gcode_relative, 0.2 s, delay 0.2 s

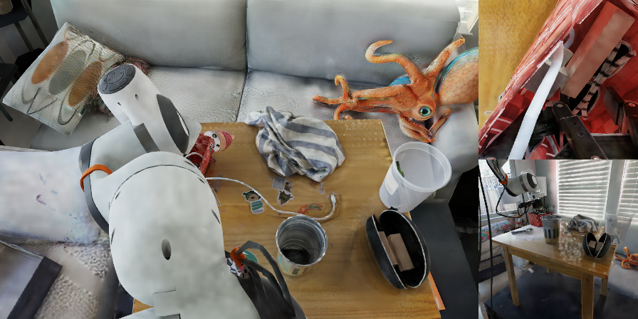R 581 252 16, 16 -21 -96, 80 60 0, 43. Camera 143 24 800, 53 13 -84, 25 -97 1

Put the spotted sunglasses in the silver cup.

G91 G1 X-0.4 Y-0.2 Z0.1 A0.0 B0.0 C0.0 S42.9
